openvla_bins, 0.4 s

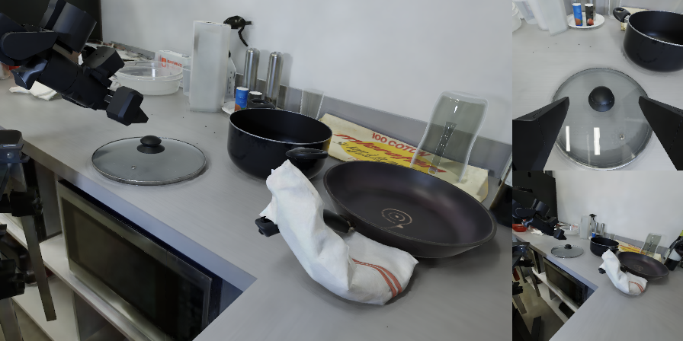R -259 -117 696, 40 26 88, 82 33 -47, 86. Camera 350, 12 -89 -43

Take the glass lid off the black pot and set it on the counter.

done
